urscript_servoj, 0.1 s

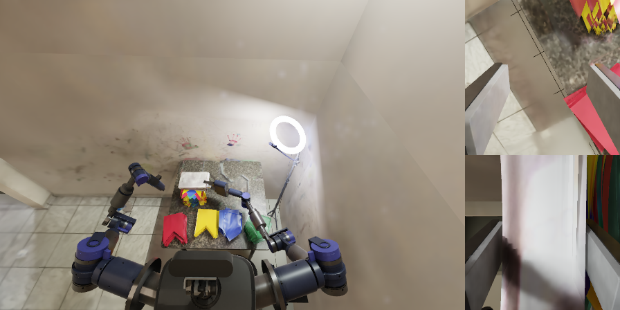R joints 128 -96 -94 -39 93 46 -14, 606 110 152, 36 93 -11, -1 -11 -99, 41. L joints 44 63 -69 -105 -46 122 -21, 511 391 257, 18 -10 -98, -49 -87 0, 46. Camera -96 -66 1356, 63 -1 -78, 1 -100 2
servoj([2.2419, -1.6751, -1.6327, -0.6814, 1.6318, 0.8081, -0.2448]) # right
rq_move(138) # right
servoj([0.7695, 1.1007, -1.2040, -1.8365, -0.8112, 2.1287, -0.3626]) # left
rq_move(124) # left

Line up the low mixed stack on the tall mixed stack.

servoj([2.2430, -1.6748, -1.6319, -0.6728, 1.6361, 0.8132, -0.2525]) # right
rq_move(255) # right
servoj([0.7747, 1.1048, -1.2034, -1.8425, -0.8086, 2.1198, -0.3615]) # left
